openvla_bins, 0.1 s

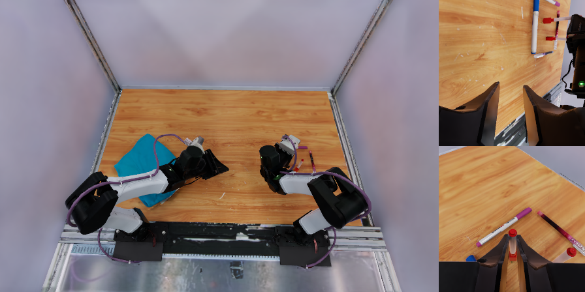R 292 13 996, 64 -58 50, 76 54 -36, 9. L 13 91 950, 67 -18 72, 62 -39 -68, 30. Camera 970, -1 -51 -86

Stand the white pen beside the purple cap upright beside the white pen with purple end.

128 128 128 128 128 127 0 128 128 128 128 128 128 89
